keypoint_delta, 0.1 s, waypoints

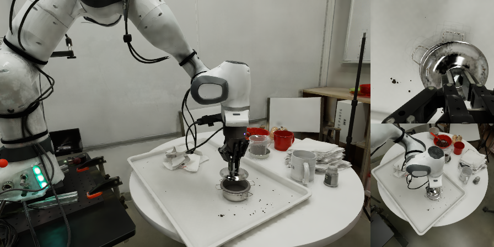R 137 380 695, -4 100 0, 79 3 61, 17. Camera 485, -2 29 96, 100 7 0

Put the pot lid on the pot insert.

R497513489521500512493498491
